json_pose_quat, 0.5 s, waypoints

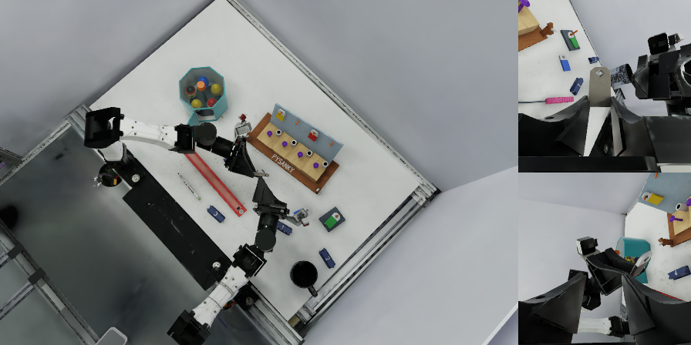R 287 -164 281, 82 57 -5, 5 -16 -99, 48. L 301 -94 219, 41 -90 -15, -44 -34 83, 29. Camera 116 -321 1487, 15 16 -98, 72 -70 0
{"right": {"position": [0.287, -0.164, 0.281], "rotation": [0.583, -0.665, 0.285, -0.370], "gripper": 0.048}, "left": {"position": [0.301, -0.094, 0.219], "rotation": [0.573, 0.756, -0.054, 0.313], "gripper": 0.029}}

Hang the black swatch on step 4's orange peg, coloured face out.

{"left": {"position": [0.308, -0.105, 0.263], "rotation": [0.710, 0.674, 0.054, 0.197], "gripper": 0.000}}
